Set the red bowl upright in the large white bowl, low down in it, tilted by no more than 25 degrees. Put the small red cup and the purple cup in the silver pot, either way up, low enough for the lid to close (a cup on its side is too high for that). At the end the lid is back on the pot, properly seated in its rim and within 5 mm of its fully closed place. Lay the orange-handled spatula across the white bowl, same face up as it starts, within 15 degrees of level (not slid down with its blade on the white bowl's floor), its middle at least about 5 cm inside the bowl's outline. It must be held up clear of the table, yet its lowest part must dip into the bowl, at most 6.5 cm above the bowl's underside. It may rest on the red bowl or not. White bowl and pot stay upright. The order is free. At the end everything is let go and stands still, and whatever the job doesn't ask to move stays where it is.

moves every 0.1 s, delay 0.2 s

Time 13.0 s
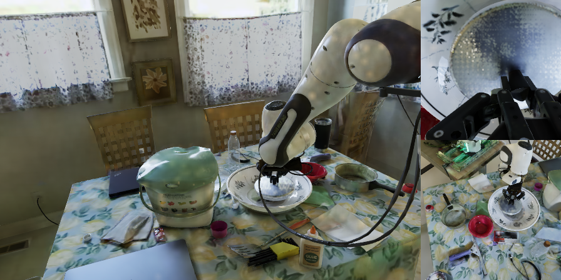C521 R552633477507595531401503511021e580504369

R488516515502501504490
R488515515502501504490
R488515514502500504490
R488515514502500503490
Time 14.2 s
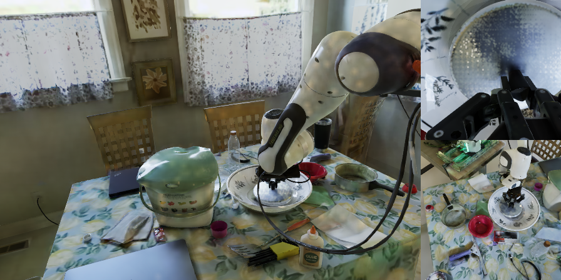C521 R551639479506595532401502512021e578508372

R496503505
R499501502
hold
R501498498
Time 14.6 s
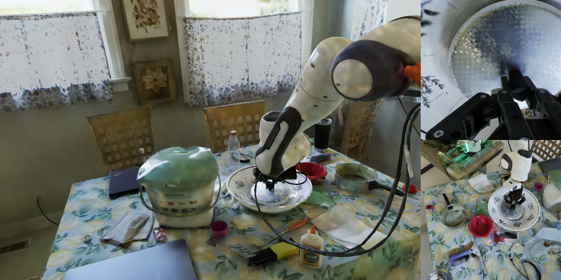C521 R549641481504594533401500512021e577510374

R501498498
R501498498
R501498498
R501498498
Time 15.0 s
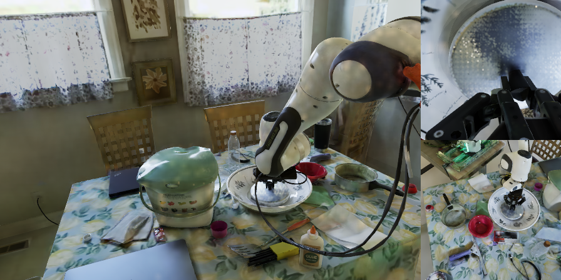C521 R549641482504594534401500511021e577511374

R501498498
R501498498
R501498497
R501498497
R501498497
R501498497
R501499497
R501499497
R501500497
R501500498
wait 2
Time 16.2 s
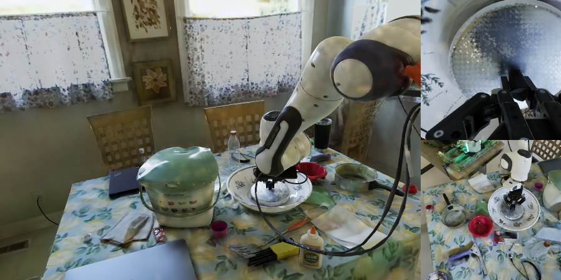C521 R549641481504594533401500511021e577510374

hold
hold
R499500500500500500523
R499500500500500500523
R499500500500500500523
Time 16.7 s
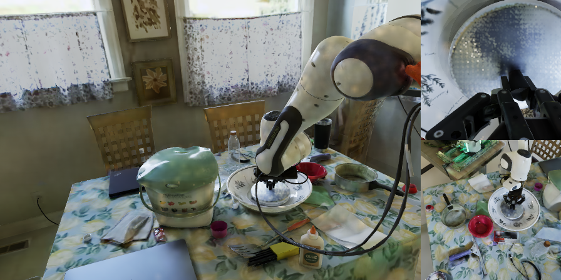C521 R549641481504594533401500511021e577510374

R499500500500500500515
R500501500500500500505
hold
hold
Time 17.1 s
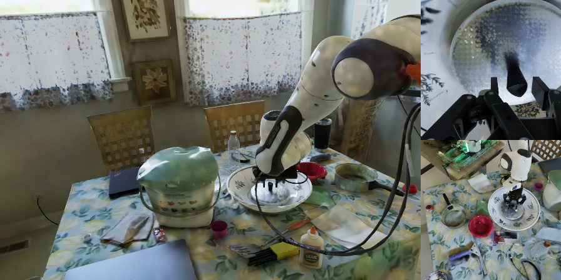C521 R549640481504594533401500511044e577510373

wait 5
R500487500
R501474500
R512462500500502500537
R523454498500504499537
R537463496501507498534
R546475493501510497525
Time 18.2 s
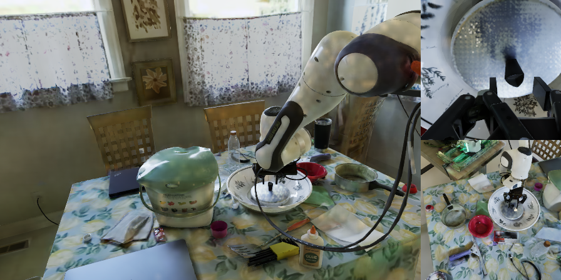C521 R550635482504594534401499512052e579507372

R550488491502512497515
R550497490502514497505
R549500492503514498500
R547499494504514498500
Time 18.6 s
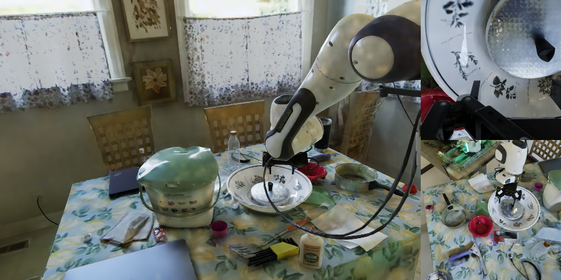C521 R562628481508594533402501521082e583502368

R547497496505514499500
R546496497505514499500
R545495498505514499500
R545495498505513499500
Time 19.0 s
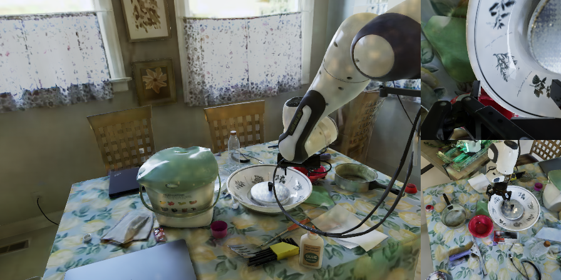C521 R577629479516593533406504534082e583500367

R544494499505513499500
R545495499505513498500
R544494500506514498500
R544495501506514498500
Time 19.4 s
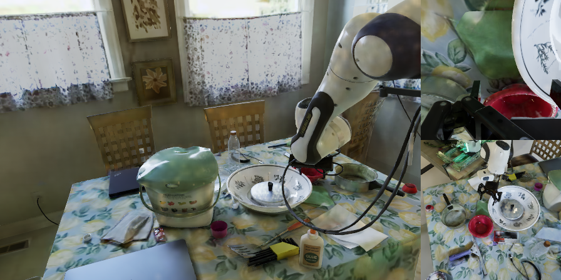C521 R592630477522592532411505546082e584500366

R544495502506513498500
R545496503506513498500
R546497504506513497500
R547497505506513497500
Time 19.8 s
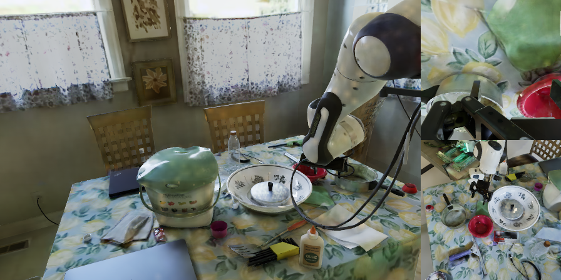C521 R606630475527592530419505558082e585499366

R547498507507513497500
R548498508507514497500
R549498508507514496500
R549498509506514496500
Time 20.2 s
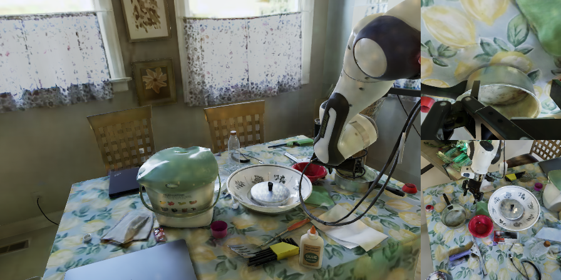C521 R619630473532591528427505568082e586499367

R549498509507514497500
R549498510507514497500
R549498510507514497500
R549498510507514496500
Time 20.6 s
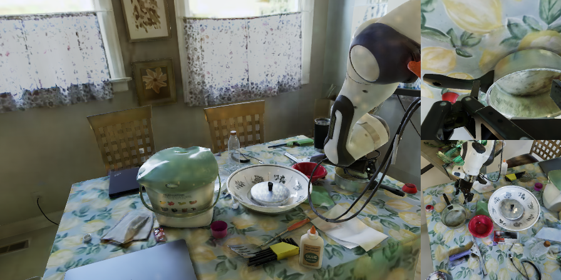C521 R633631471538589525437506577082e586501370

R549497510507514496500
R549497512507514496500
R550496513507513496500
R551496514507513496500
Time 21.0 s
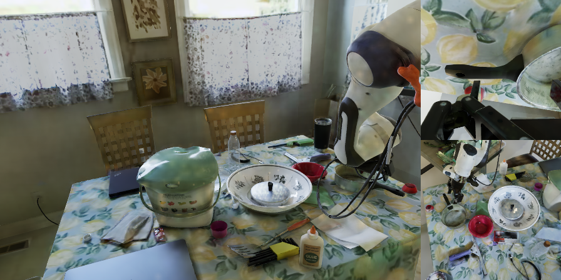C521 R648632469543588521448505585082e587503374

R551496515507513495500
R551496515506514495500
R550501516506513495500
R547505517506512495500
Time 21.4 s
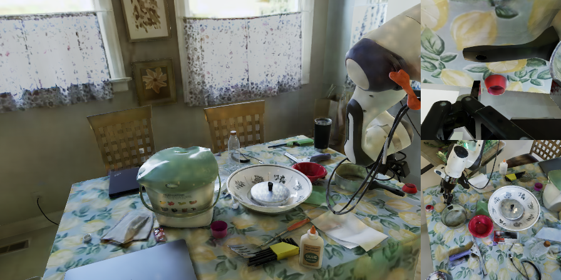C521 R662632468547587517460504591082e589506378

R535505517505509496500
R527511519504506497500
R521513520504503498500
R518515521504502498500
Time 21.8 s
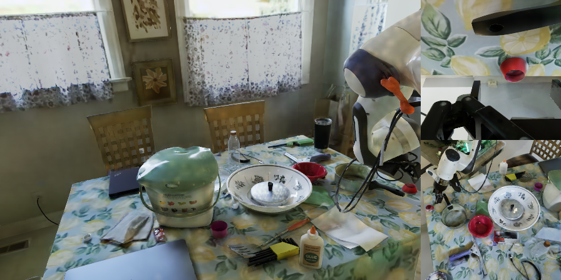C521 R674633467551585514470503595082e591510383

R518513520504501498500
R514508519504500498500
R511507519504500498500
R508506519504500498500
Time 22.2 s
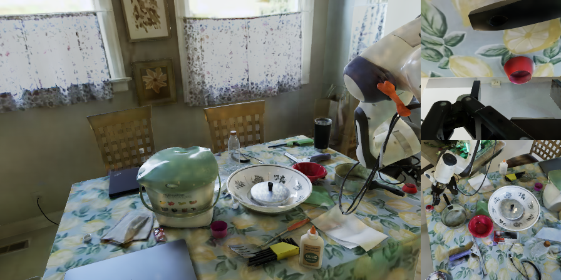C521 R679638468551585512472503596082e593513387

R507507519504499498500
R508507519504499498500
R509508518503499499500
R510508517503500499500
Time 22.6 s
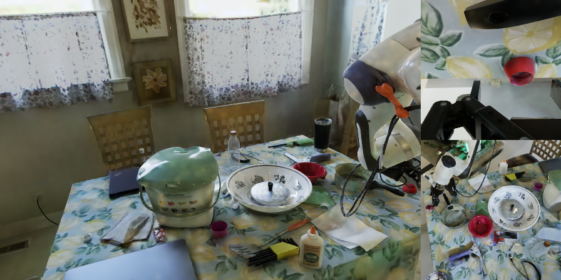C521 R681640469552585513472503596082e594515389

R509505517503500499500
R507503517504499498500
R505501517504499498500
R503500516503499498500
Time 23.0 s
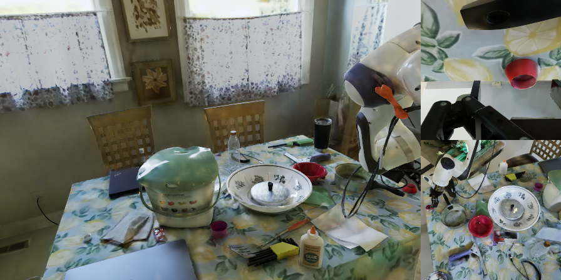C521 R682642469551585512473503596082e596516391

R503500515503499499500
R503499515503499499500
R503500513
R503500508
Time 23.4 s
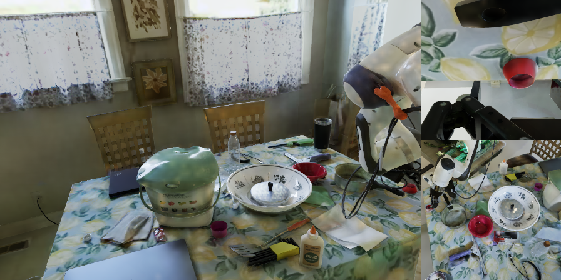C521 R683642471552584514472502596082e596517391

R502501504
hold
hold
hold
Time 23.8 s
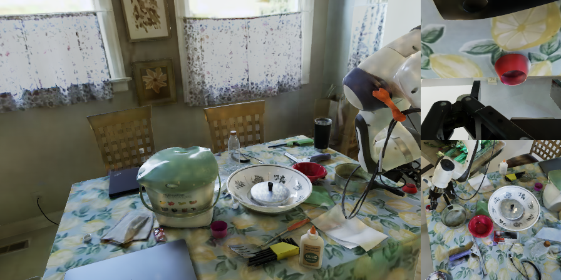C521 R683642473553584515472500596082e596519393

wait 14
R503506502
R507511505
R509514506
R511516508
R512516509
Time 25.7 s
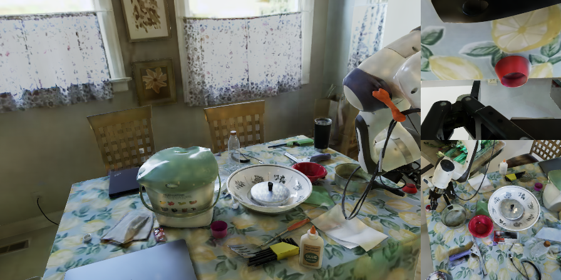C521 R684644473552584515472500596082e597519393

R511516509
R511517508
R510516508
R510516507
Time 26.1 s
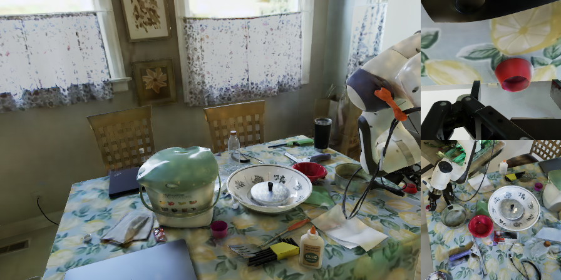C521 R685646474551585515473499596082e599520395

R508513505
R506511502
R504509502
R504507502
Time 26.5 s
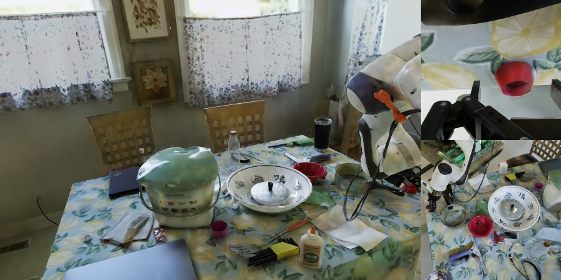C521 R686649474551585515473499596082e600522396

R504507502
R504506502
R504507502499499498460
R504507502499499498460
R504506502500499498460
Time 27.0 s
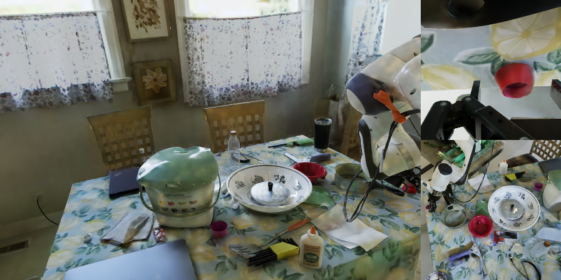C521 R686649474551585515472499596080e600523396

R504505503500499498460
R503503502500499499460
R501501502500500500460
R501500501499500500460
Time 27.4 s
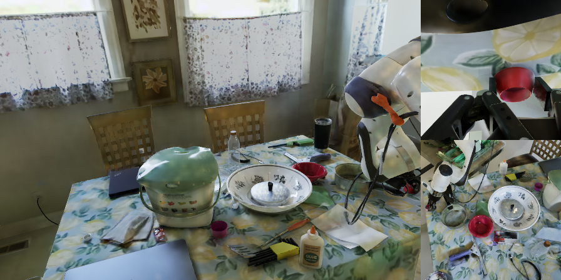C521 R687650474552584516472500596048e600524397

R501500500499500500460
hold
hold
hold
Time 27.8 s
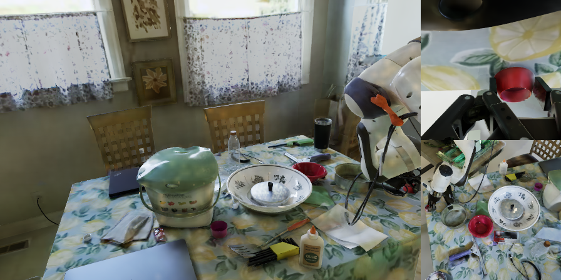C521 R687650475552584516471500596047e600525397

hold
hold
hold
hold
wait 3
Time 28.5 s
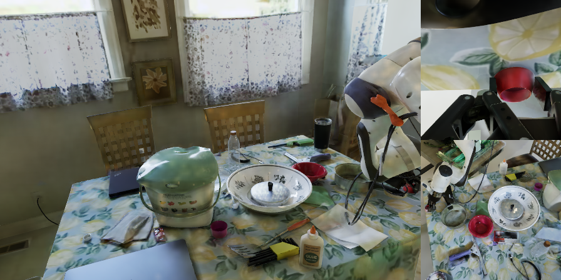C521 R688651475552584516471500596047e600525397

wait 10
R494495498
R489489498
R484484497
R479479497
R481480499
R485483499
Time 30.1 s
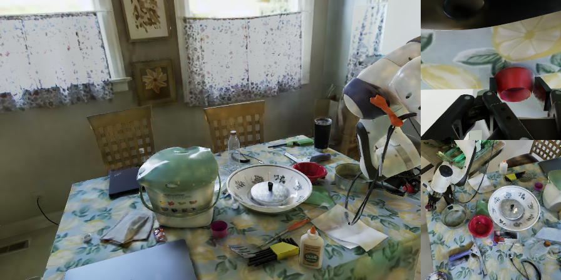C521 R687650474553584514472502596047e599525397

R490486500503501501490
R494489500503501501490
R495489501503501501490
R494490502503501501490
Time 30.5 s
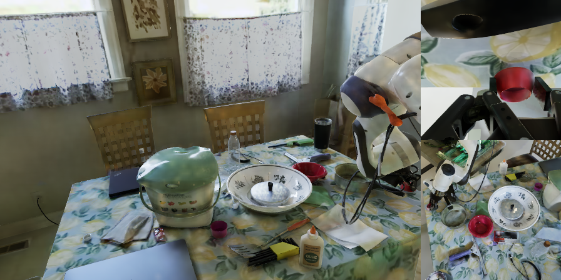C521 R684648474553584514471503596047e596523395

R494491502503501501490
R495493501
R497496500
hold
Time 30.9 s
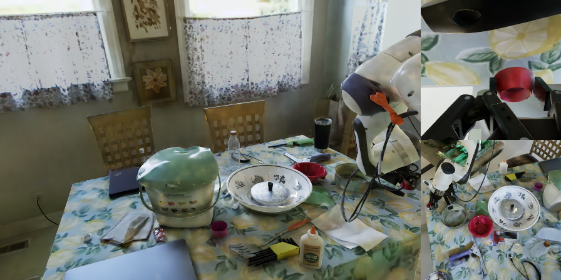C521 R683646474552584514472501596047e596521394

hold
R502501502
R502501502
R502501502
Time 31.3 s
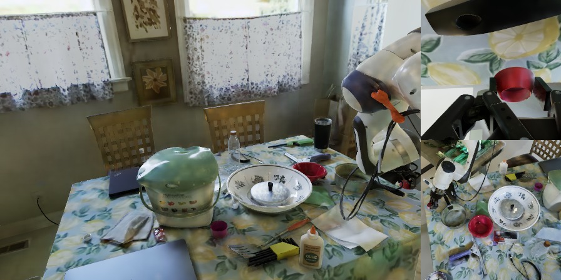C521 R682645474552584515472500596047e596520393

R502501502
R502501502
R502501501
R502502501
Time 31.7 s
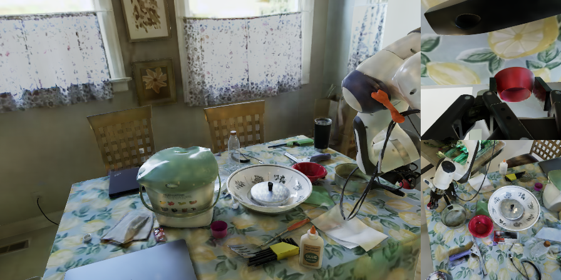C521 R682645474552584515472500596047e596520393

R502502501
R502502501
R502502501
R501502501
R501501501
R500501502
hold
R500500502
R500500502
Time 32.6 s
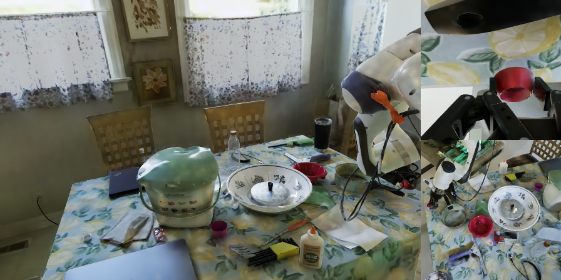C521 R683645474552584515472500596047e596520393

R499488502
R499477502
R491462506500498500490
R480451508499496501490
R467452510498493502490
R459458510498491503490
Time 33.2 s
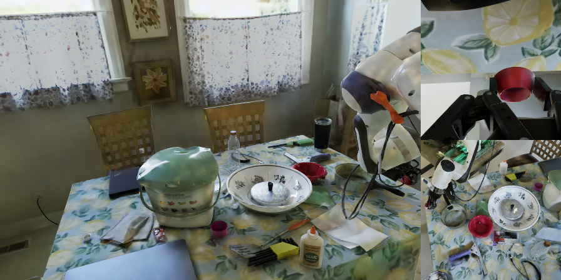C521 R684640477554582517470499596047e595519392

R456467509497489503490
R457474508496489503490
R457483508496488503490
R457488509496488503490
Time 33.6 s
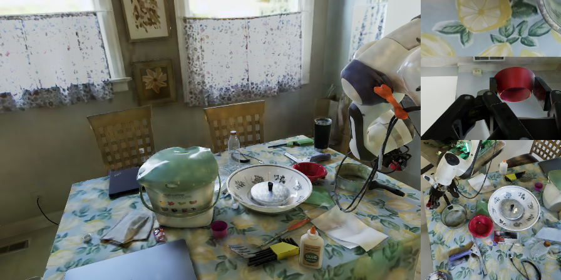C521 R674628484553582523462498593047e591513387

R457496511496488502490
R456502514496487502490
R457511515496487502490
R459516517497487502490
